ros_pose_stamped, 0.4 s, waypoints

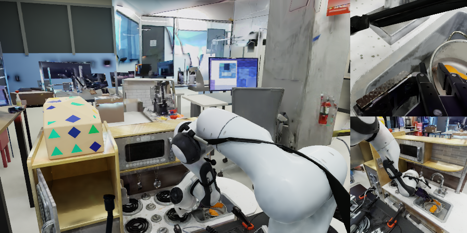R 659 -134 -12, 45 -65 -61, -73 -66 16, 22. Camera -313 407 787, 90 -35 -26, -36 -93 0
pose: {position: {x: 0.6594, y: -0.1341, z: -0.0116}, orientation: {x: 0.833, y: -0.333, z: 0.368, w: 0.242}}
gripper: {position: 0.0223}

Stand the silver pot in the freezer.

pose: {position: {x: 0.6600, y: -0.1349, z: -0.0147}, orientation: {x: 0.834, y: -0.332, z: 0.368, w: 0.242}}
gripper: {position: 0.0224}
